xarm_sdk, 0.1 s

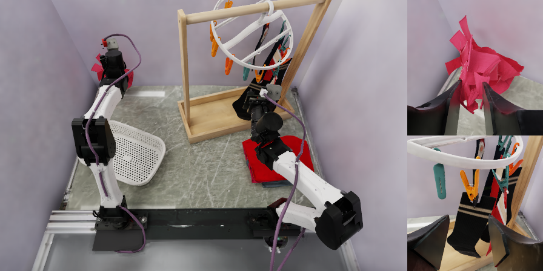R 369 -209 368, 98 -11 19, -12 -99 2, 52. L 596 395 261, 83 50 -25, 48 -87 -15, 28. Camera -176 5 957, 52 -2 -85, 0 -100 2
right.set_servo_cartesian([369.2, -208.8, 368.2, 5.3, -79.0, 168.1])
right.set_gripper_position(513)
left.set_servo_cartesian([595.8, 394.9, 261.2, -148.6, -73.1, -1.4])
left.set_gripper_position(281)

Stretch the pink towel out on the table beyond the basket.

right.set_servo_cartesian([369.2, -208.8, 368.1, 5.4, -79.1, 168.1])
right.set_gripper_position(519)
left.set_servo_cartesian([596.1, 401.2, 292.7, -157.2, -82.7, 25.3])
left.set_gripper_position(0)
